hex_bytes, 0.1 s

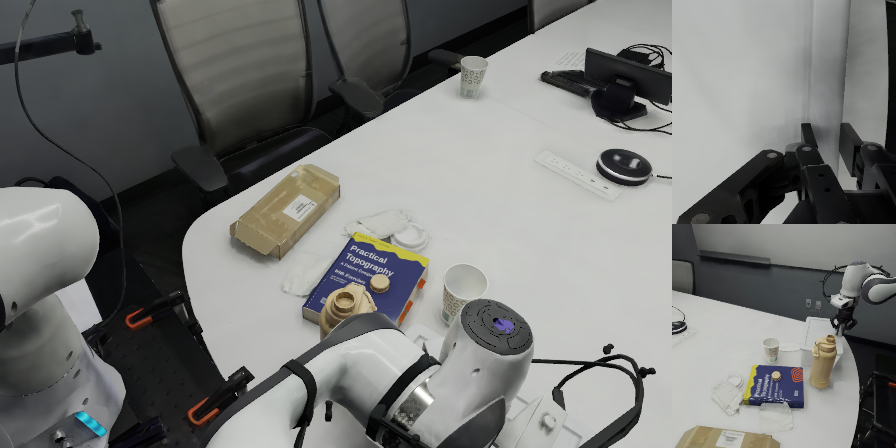R 151 753 281, 0 100 0, -62 0 -78, 23. Camera 888, 0 70 71, 100 0 0

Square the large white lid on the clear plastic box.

801803805800800800792
